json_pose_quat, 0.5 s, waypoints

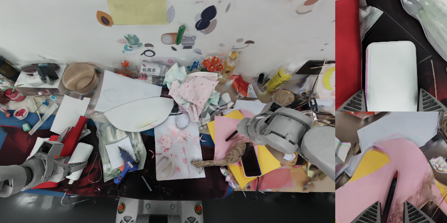R 657 -349 93, 28 -19 -94, -57 -82 0, 29. L 517 355 23, 25 -6 -97, -26 -97 -1, 69. Camera 459 -28 743, 39 0 -92, 3 -100 1
{"right": {"position": [0.657, -0.349, 0.093], "rotation": [0.052, 0.940, -0.297, 0.163], "gripper": 0.029}, "left": {"position": [0.517, 0.355, 0.023], "rotation": [0.013, 0.983, -0.131, 0.130], "gripper": 0.069}}

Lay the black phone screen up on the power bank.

{"right": {"gripper": 0.031}, "left": {"position": [0.517, 0.335, 0.079], "rotation": [0.018, 0.983, -0.130, 0.131], "gripper": 0.055}}
